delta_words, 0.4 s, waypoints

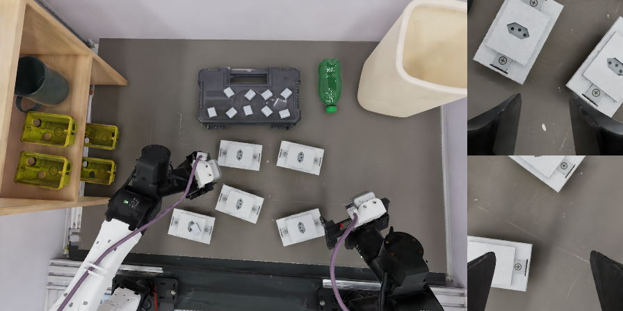R 214 684 -58, -31 65 70, 92 0 40, 88. L -104 723 34, 75 61 25, 34 -4 -94, 45. Camera 861, -6 99 11, 100 6 0

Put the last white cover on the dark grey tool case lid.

R right 0 L left 52 down 37 near 146 tipleft 7 close 1
